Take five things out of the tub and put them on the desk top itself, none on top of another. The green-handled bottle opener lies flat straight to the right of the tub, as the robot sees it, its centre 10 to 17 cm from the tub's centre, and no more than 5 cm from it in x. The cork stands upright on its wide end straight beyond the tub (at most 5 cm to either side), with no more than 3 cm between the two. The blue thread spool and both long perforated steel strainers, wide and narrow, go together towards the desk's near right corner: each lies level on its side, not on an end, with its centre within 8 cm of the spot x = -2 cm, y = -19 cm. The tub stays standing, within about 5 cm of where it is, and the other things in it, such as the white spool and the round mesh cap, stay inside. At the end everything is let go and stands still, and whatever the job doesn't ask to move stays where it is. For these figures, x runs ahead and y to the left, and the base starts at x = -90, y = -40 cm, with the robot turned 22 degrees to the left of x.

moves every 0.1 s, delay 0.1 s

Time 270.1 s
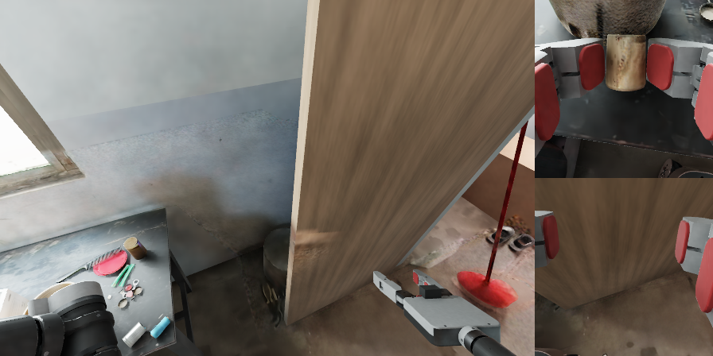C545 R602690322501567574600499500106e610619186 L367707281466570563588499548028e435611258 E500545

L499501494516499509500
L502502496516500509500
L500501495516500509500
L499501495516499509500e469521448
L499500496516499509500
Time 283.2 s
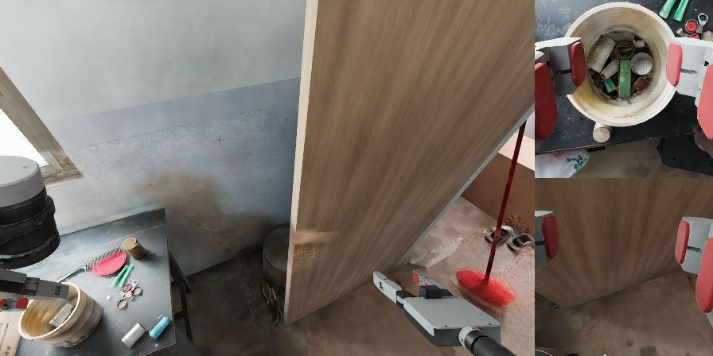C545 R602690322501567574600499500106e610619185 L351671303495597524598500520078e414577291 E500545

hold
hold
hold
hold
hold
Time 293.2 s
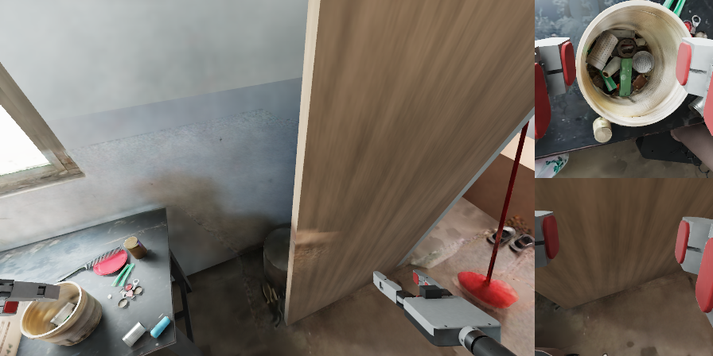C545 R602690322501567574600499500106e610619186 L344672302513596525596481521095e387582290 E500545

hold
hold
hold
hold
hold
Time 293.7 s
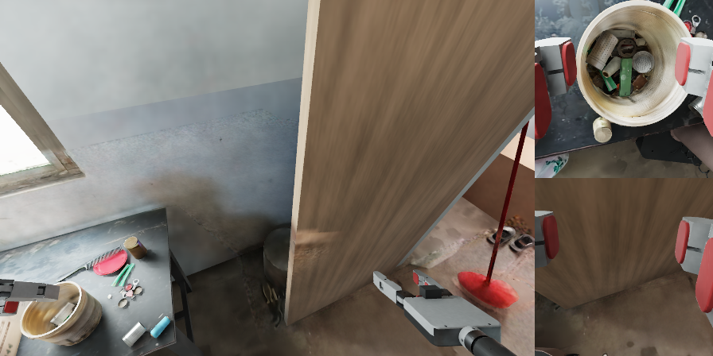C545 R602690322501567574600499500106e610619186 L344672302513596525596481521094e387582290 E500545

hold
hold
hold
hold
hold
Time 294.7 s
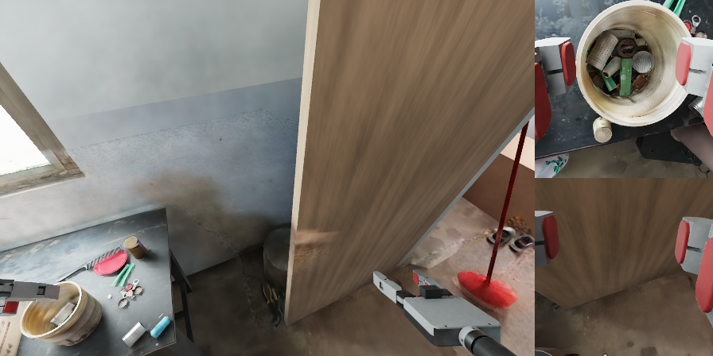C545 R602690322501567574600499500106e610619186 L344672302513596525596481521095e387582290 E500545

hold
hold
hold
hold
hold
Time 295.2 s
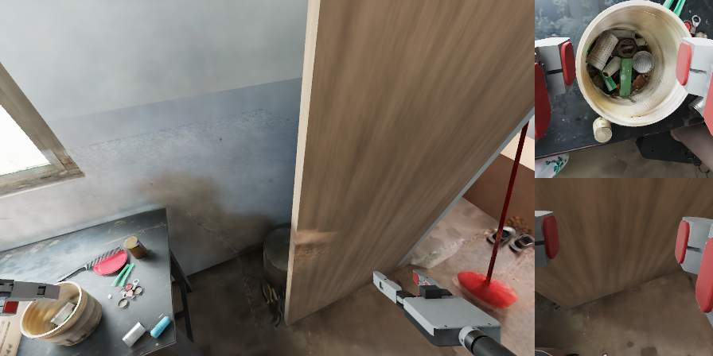C545 R602690322501567574600499500106e610619186 L344672302513596525596481521095e387582290 E500545

hold
hold
hold
hold
hold
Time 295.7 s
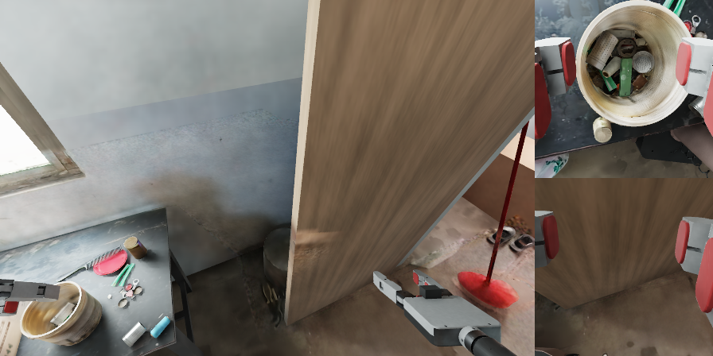C545 R602690322501567574600499500106e610619186 L344672302513596525596481521094e387582290 E500545

hold
hold
hold
hold
hold
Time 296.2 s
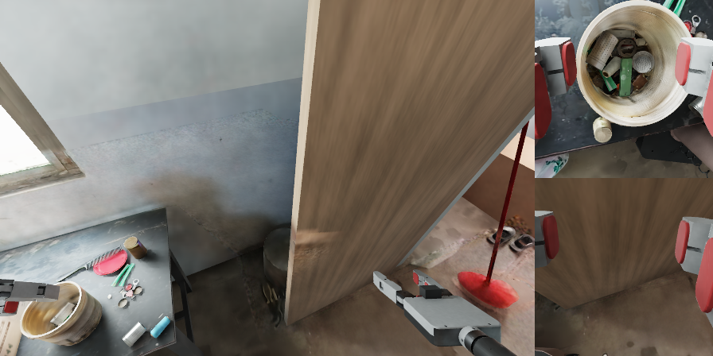C545 R602690322501567574600499500106e610619186 L344672302513596525596481521094e387582290 E500545

hold
hold
hold
hold
hold
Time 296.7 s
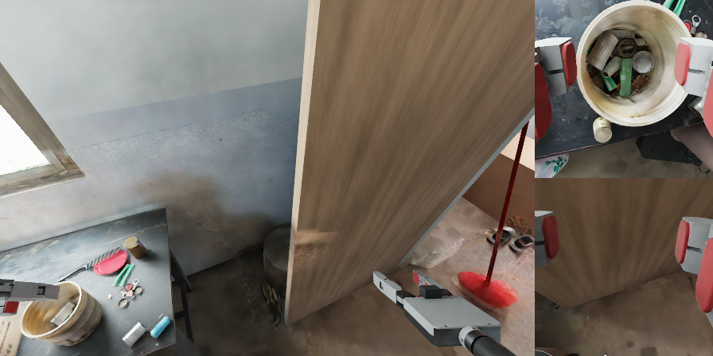C545 R602690322501567574600499500106e610619186 L344672302513596525596481521094e387582290 E500545

hold
hold
hold
hold
hold
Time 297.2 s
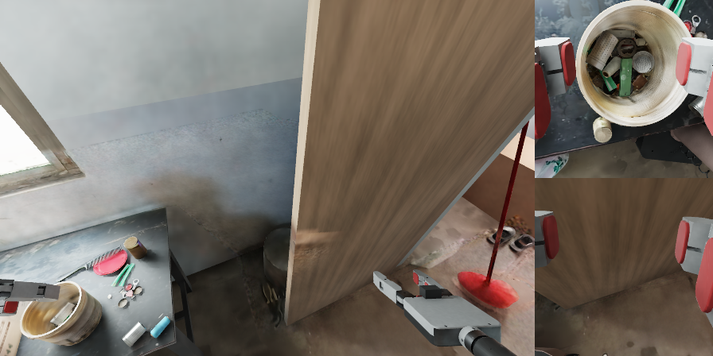C545 R602690322501567574600499500106e610619186 L344672302513596525596481521095e387582290 E500545

hold
hold
hold
hold
hold
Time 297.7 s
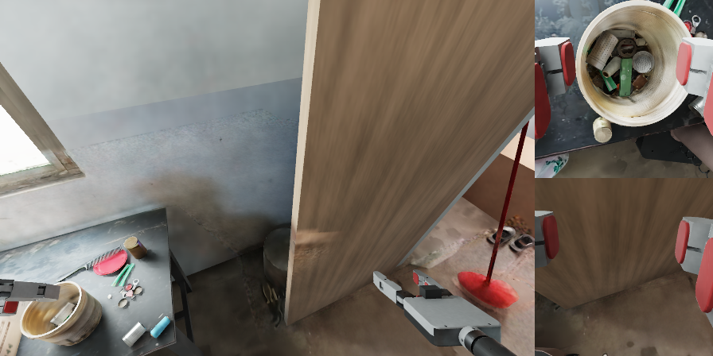C545 R602690322501567574600499500106e610619186 L344672302513596525596481521095e387582290 E500545

hold
hold
hold
hold
hold
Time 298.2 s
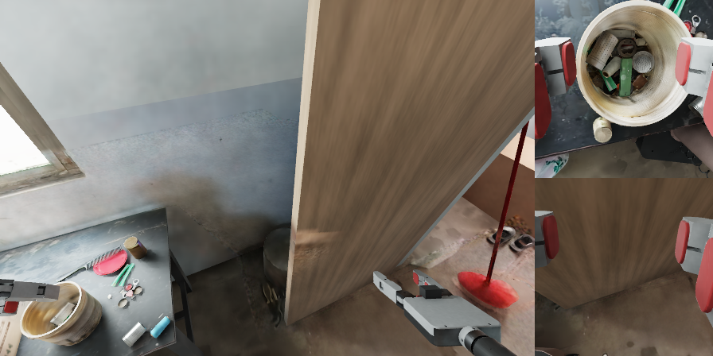C545 R602690322501567574600499500106e610619186 L344672302513596525596481521094e387582290 E500545

hold
hold
hold
hold
hold
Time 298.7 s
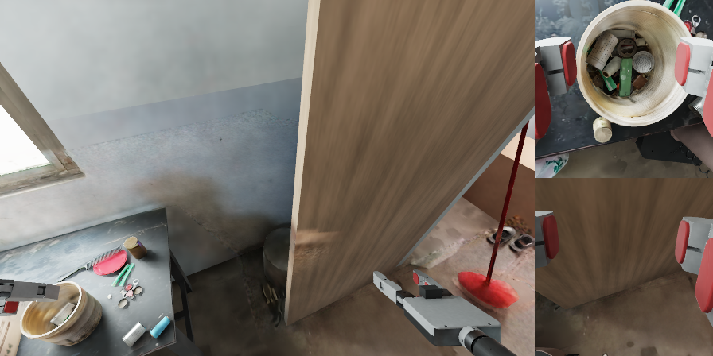C545 R602690322501567574600499500106e610619186 L344672302513596525596481521094e387582290 E500545

hold
hold
hold
hold
hold
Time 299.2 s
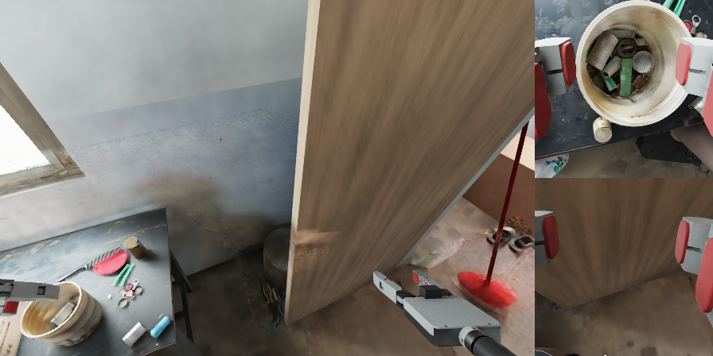C545 R602690322501567574600499500106e610619186 L344672302513596525596481521095e387582290 E500545

hold
hold
hold
hold
hold
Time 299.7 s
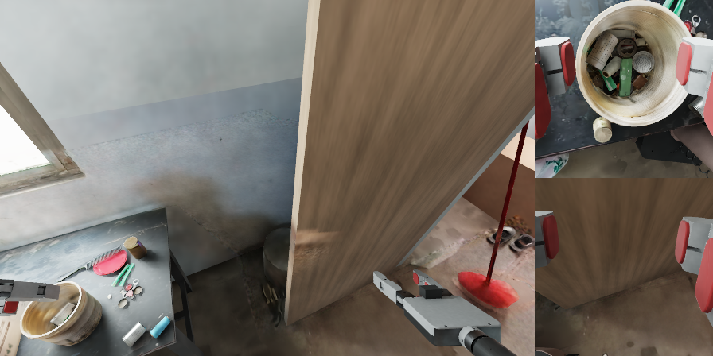C545 R602690322501567574600499500106e610619186 L344672302513596525596481521095e387582290 E500545

hold
hold
hold
hold
hold
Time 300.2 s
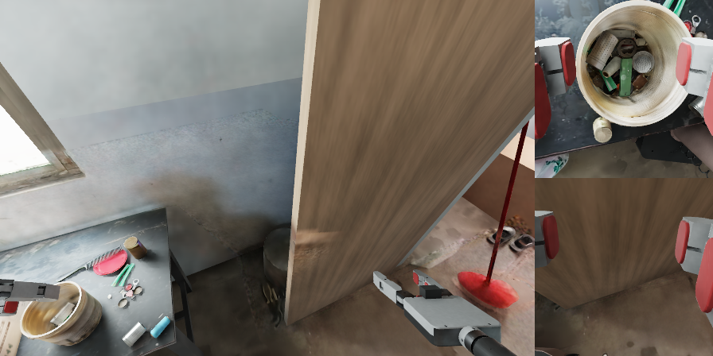C545 R602690322501567574600499500106e610619186 L344672302513596525596481521094e387582290 E500545

hold
hold
hold
hold
hold
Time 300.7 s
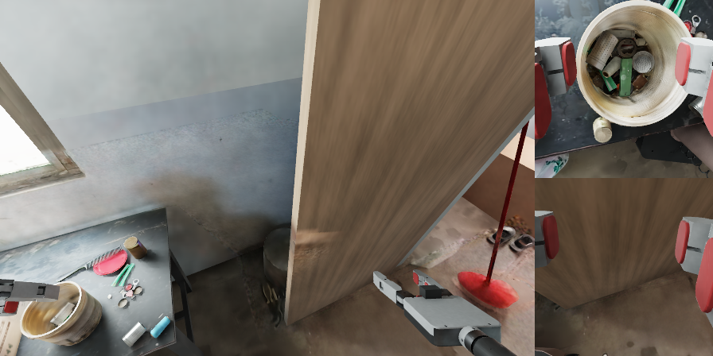C545 R602690322501567574600499500106e610619186 L344672302513596525596481521094e387582290 E500545

hold
hold
hold
hold
hold
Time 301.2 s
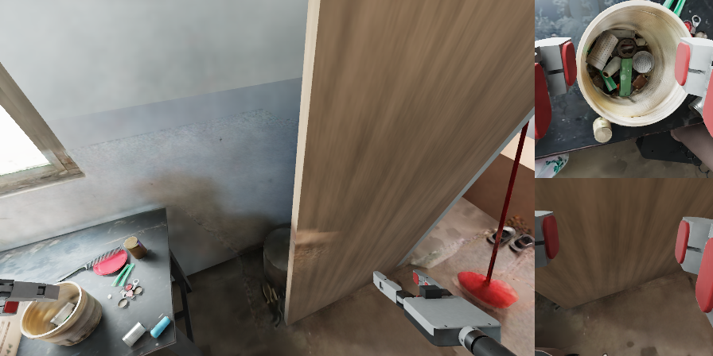C545 R602690322501567574600499500106e610619186 L344672302513596525596481521094e387582290 E500545

hold
hold
hold
hold
L502501507501519504496
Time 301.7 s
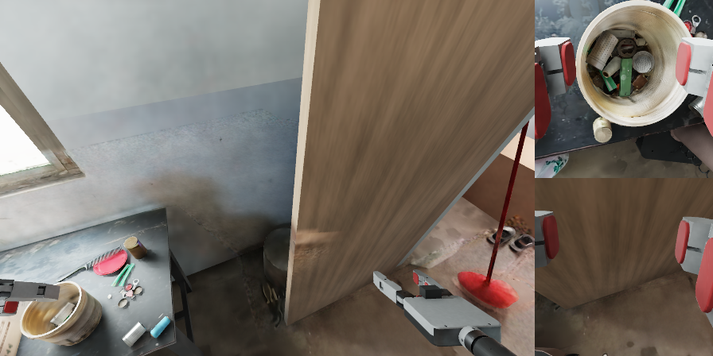C545 R602690322501567574600499500106e610619186 L344672302513596525596481521095e387583290 E500545

L505502515503538508495
L505502516503542509494e503522493
L505502516502543510500e503525492
L504504514502544511496
L505503516502543510495
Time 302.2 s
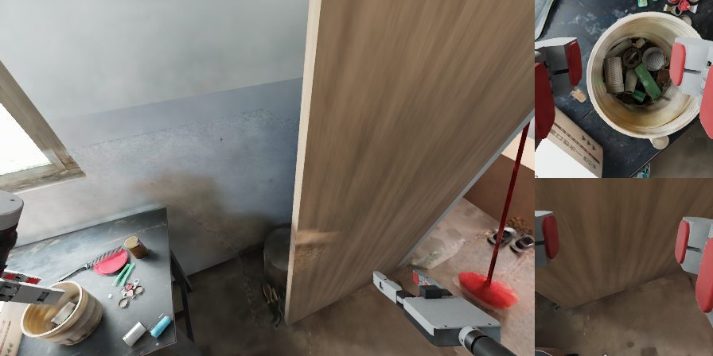C545 R602690322501567574600499500106e610619186 L346673310514597521587498452082e389590287 E500545

L505502516502542509494
L506502516503542509495e501514494
L504504515503542510496e501517492
L503506513502543510494
L503515508501526506500
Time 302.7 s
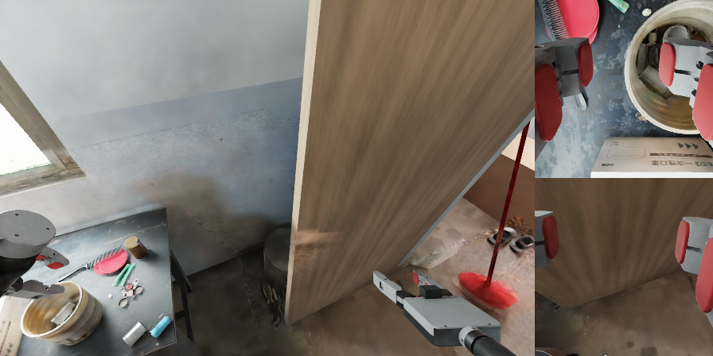C545 R602690322501567574600499500106e610619186 L349675319511598515522513403065e390596285 E500545

L502524506500508502500
L502531502
L501535499
L501531499
L501526501
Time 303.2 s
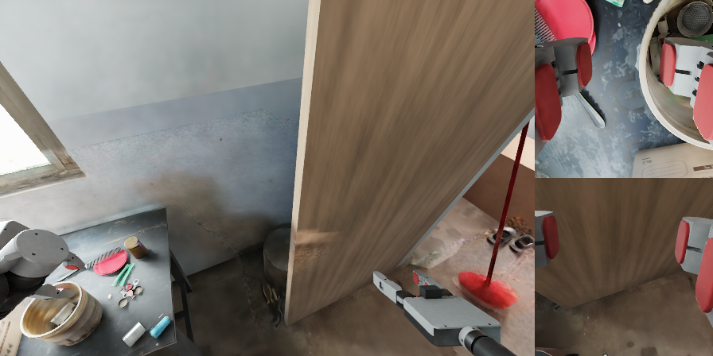C545 R602690322501567574600499500106e610619186 L349689321508599515505514401066e392603281 E500545

L500523502
L500521501
L500511501
L501503499e498504496
Le498504497
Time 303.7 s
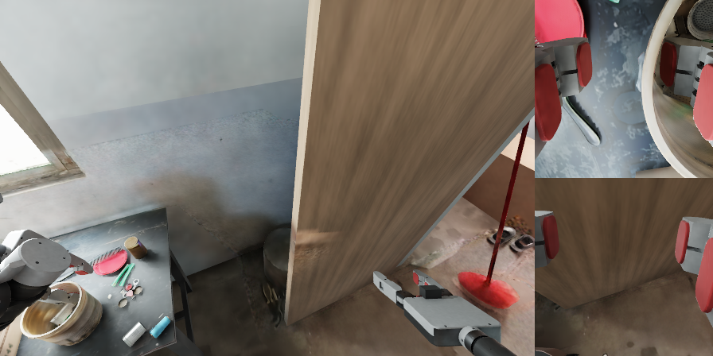C545 R602690322501567574600499500106e610619186 L350698322509599514505514401067e392606278 E500545

hold
hold
hold
hold
hold
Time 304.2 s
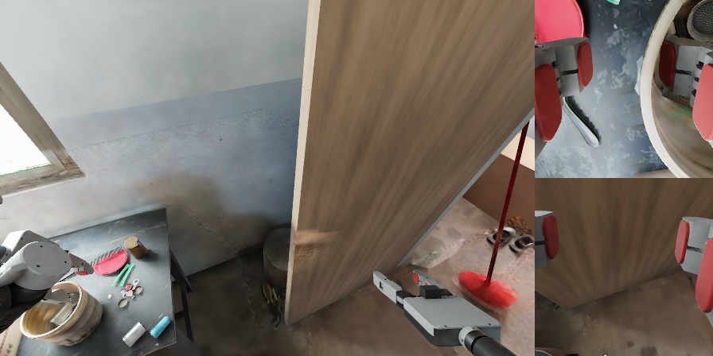C545 R602690322501567574600499500106e610619186 L350699322509599514505514401066e391607278 E500545

hold
hold
L500504503
L499509505
L499510502
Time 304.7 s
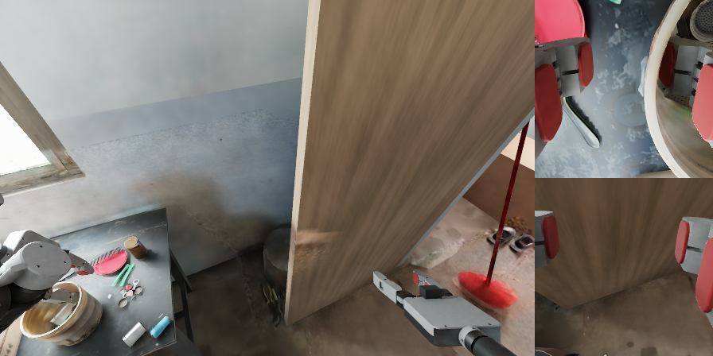C545 R602690322501567574600499500106e610619186 L350700323509599514506514401065e391607278 E500545

L500509500
L497507499501496501500
L494505498500492501500
L493503498499490502500
L492501499500489503500
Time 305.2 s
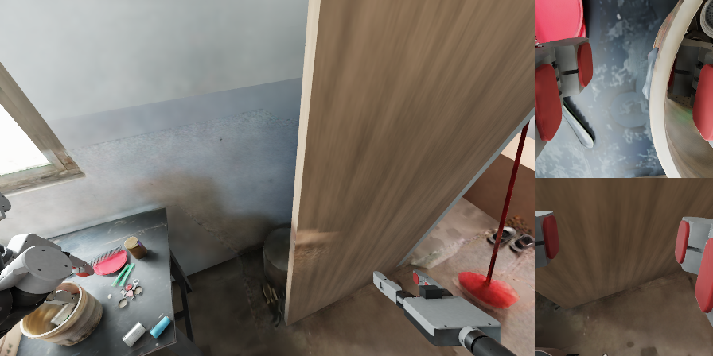C545 R602690322501567574600499500106e610619186 L348703323506599515513514402065e392608277 E500545

L493501499500489503500
L492501498499489502500
L492501497499489502500
L492501497499489503500
L493501497499489502500
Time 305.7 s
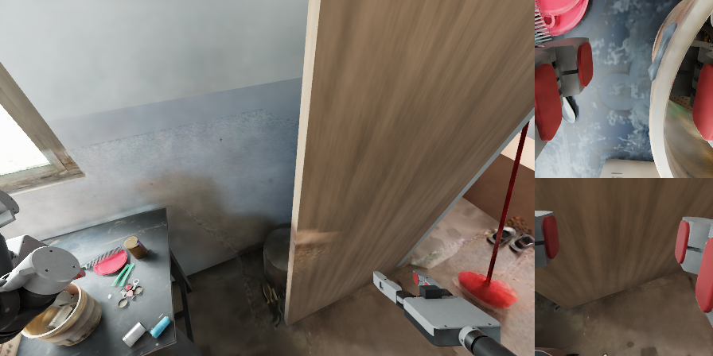C545 R602690322501567574600499500106e610619186 L343704322498599514533514407066e396609276 E500545

L493501496499488502500
L493501496499488503500
L493501496499489502500
L493501496499489502500
L493500496499489502500
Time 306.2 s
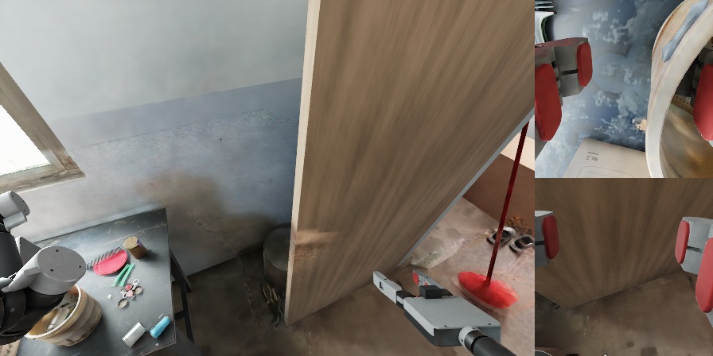C545 R602690322501567574600499500106e610619186 L339704320490599511553515417066e399609277 E500545

L494501495498489502500
L494501494498489502500
L494500494498489502500
L494500494498489502500
L494501495498489502500
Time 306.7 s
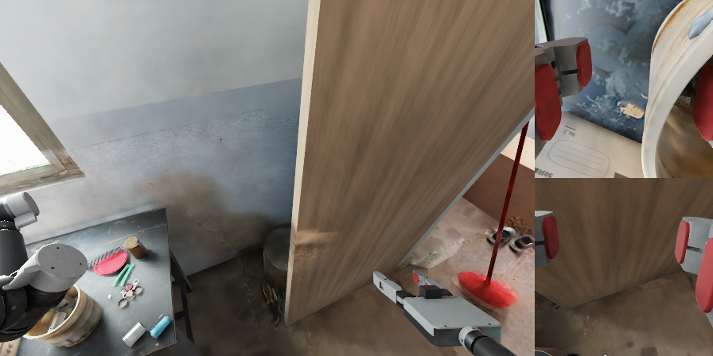C545 R602690322501567574600499500106e610619186 L335705316485599505570514430066e399608277 E500545

L494501495498489502500
L495501493498489501500
L495501493498489501500
L495500493498489502500
L496500493498488502500
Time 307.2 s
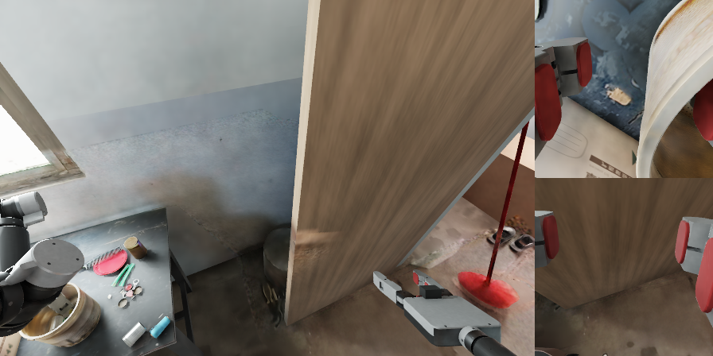C545 R602690322501567574600499500106e610619186 L332706312482598497584514447067e398606279 E500545

L496501493498488501500
L496501493497489501500e489498501
L497496495498492501500
L498491497499494501500
L501486499499497500500
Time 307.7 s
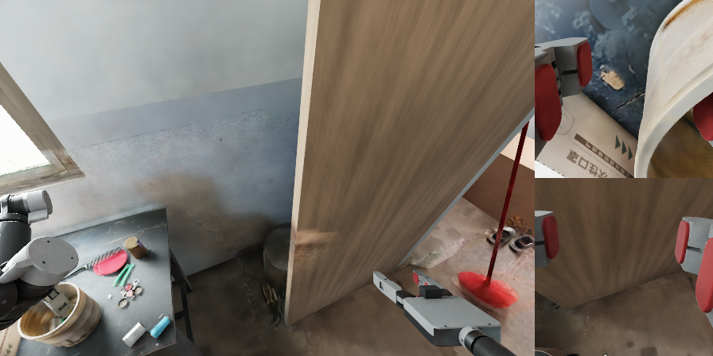C545 R602690322501567574600499500106e610619186 L330705309480598490592515464067e395605280 E500545

L503480501
L504474500
L504470500
L502466501
L500462502
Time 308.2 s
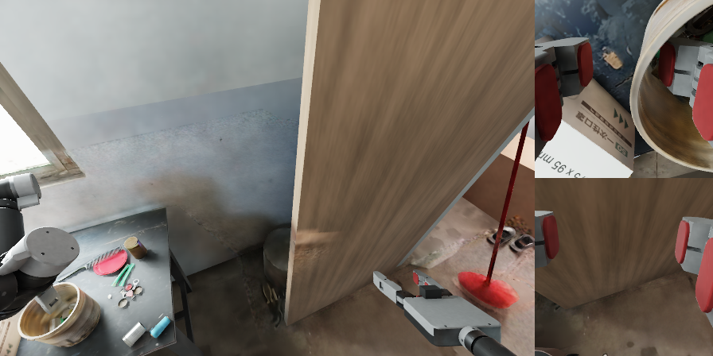C545 R602690322501567574600499500106e610619186 L332691308481597488593514465066e397601283 E500545

L501461502
L502461501
L514474497509490497505
L526488493517481493507
L531494489520478491507
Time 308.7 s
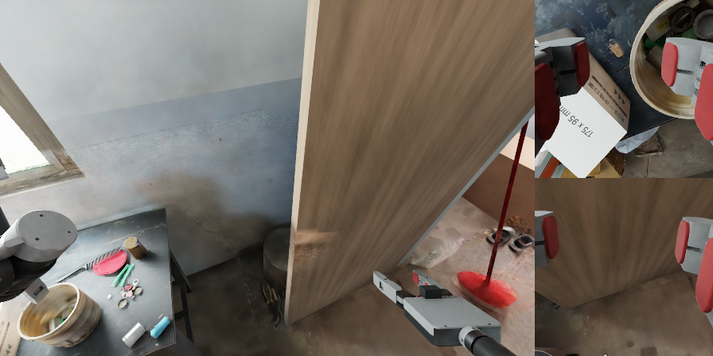C545 R602690322501567574600499500106e610619185 L336673308485599496596514476070e400595287 E500545

L533495488520477491507
L530496490517480493505
L525497491515482494507e512505495
L514498495508490496500e504505496
L502500499
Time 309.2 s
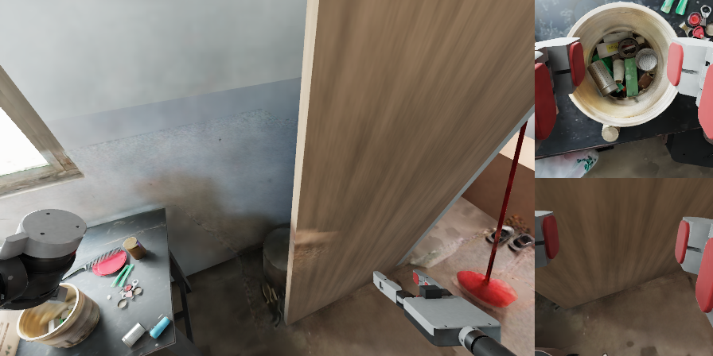C545 R602690322501567574600499500106e610619186 L351671301496597523599501515080e408597285 E500545

hold
hold
hold
hold
hold
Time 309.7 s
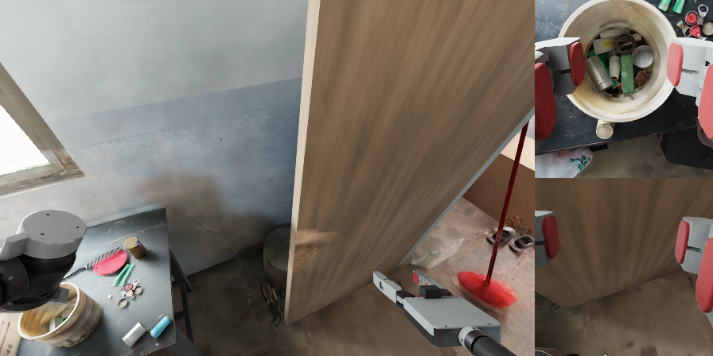C545 R602690322501567574600499500106e610619186 L352671301496597524599500516080e408597285 E500545

hold
hold
L494503500496501495500
L487506499493501490500
L484506499493501490500
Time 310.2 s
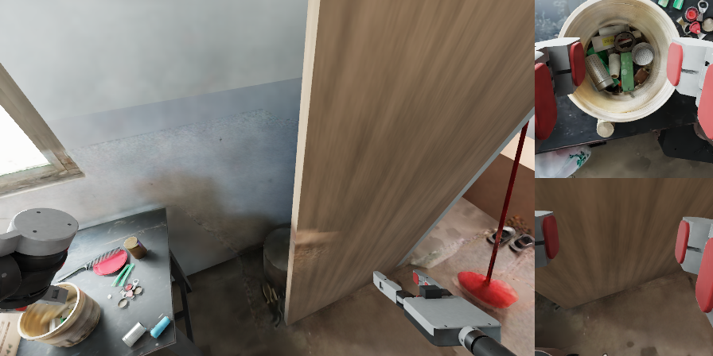C545 R602690322501567574600499500106e610619186 L350672301501598520599496514080e403596285 E500545

L485506499493501491500
L491503499496500495500
L497500499
hold
hold
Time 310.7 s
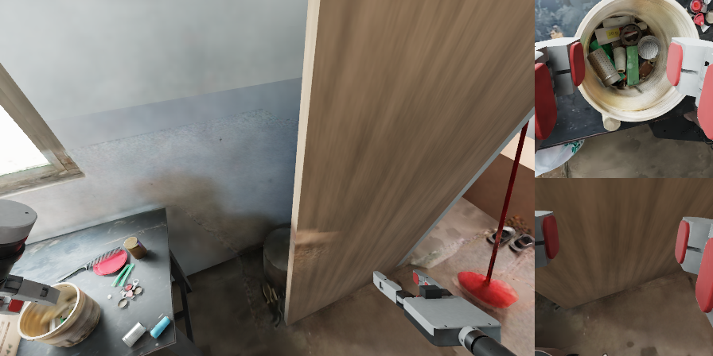C545 R602690322501567574600499500106e610619186 L345674301511599512598487514080e389593286 E500545

hold
hold
hold
hold
hold
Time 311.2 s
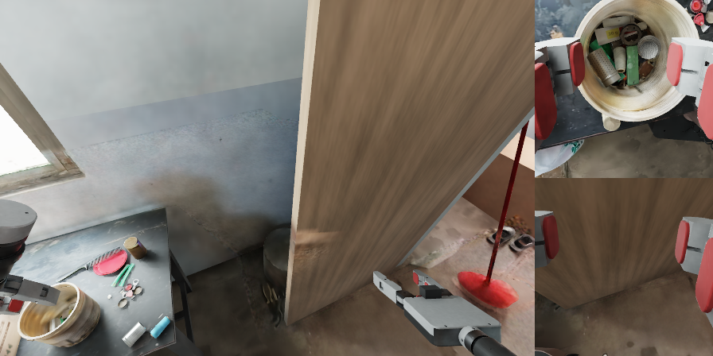C545 R602690322501567574600499500106e610619186 L345674301511599512598487515080e389593286 E500545

hold
hold
L512501505496503504510
L524502509493505508511
L536506513490507512518
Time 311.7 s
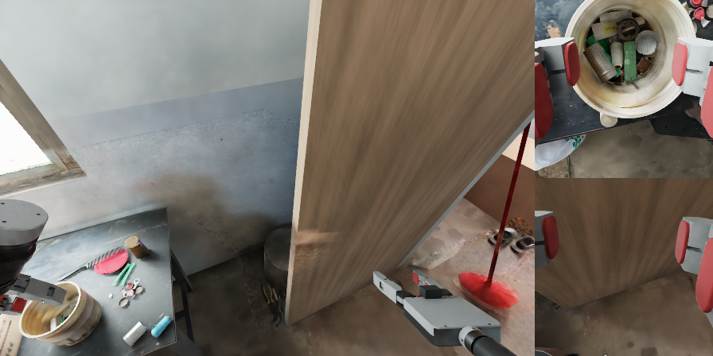C545 R602690322501567574600499500106e610619185 L349675302508599508599491513090e395594286 E500545

L540508515488508515516
L530520512493506508505
L515530506498503501500
L504534499e501520486
L501535498e499521485
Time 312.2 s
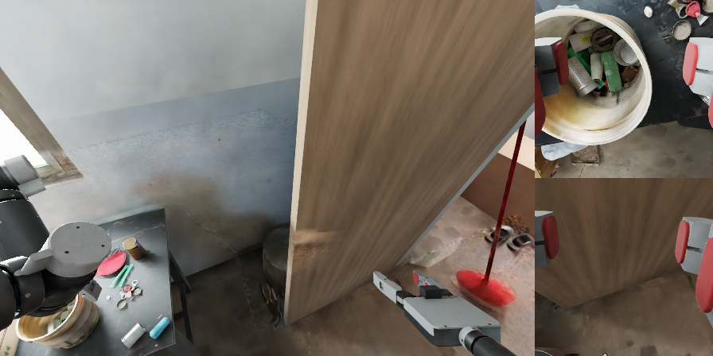C545 R602690322501567574600499500106e610619186 L361684308493600496600507505106e417598282 E500545

L499531496
L499525497
L497522499
L497521499
L497520498
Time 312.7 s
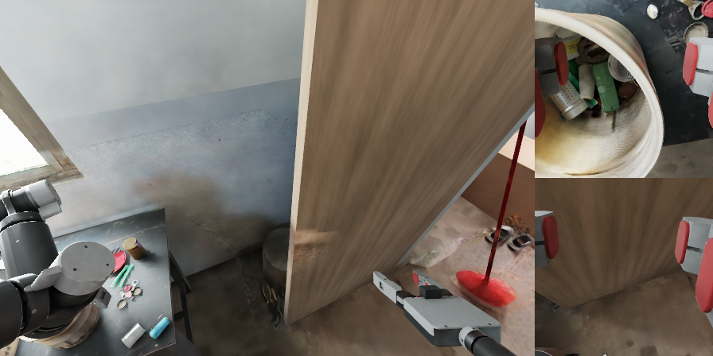C545 R602690322501567574600499500106e610619186 L360699308493600496600507505106e416605278 E500545

L497520498
L498511499
L500502499
hold
hold
